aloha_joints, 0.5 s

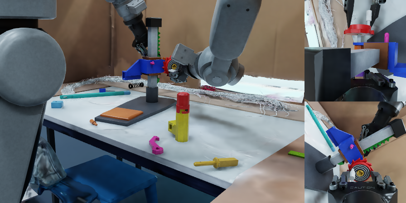R joints 4 47 -87 77 -3 27 34, 530 -26 137, 50 86 -13, 47 -14 87, 56. L joints -51 -74 121 -97 -60 22 -5, 566 79 133, 50 -15 -86, -82 24 -52, 20. Camera -270 -672 272, 71 66 -24, 68 -73 1
[-0.896, -1.296, 2.110, -1.699, -1.041, 0.393, -0.090, 0.20, 0.067, 0.815, -1.521, 1.346, -0.057, 0.472, 0.599, 0.55]

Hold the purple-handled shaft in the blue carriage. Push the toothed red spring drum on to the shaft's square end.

[-0.896, -1.296, 2.109, -1.699, -1.041, 0.393, -0.090, 0.00, 0.066, 0.823, -1.519, 1.344, -0.053, 0.465, 0.596, 0.15]
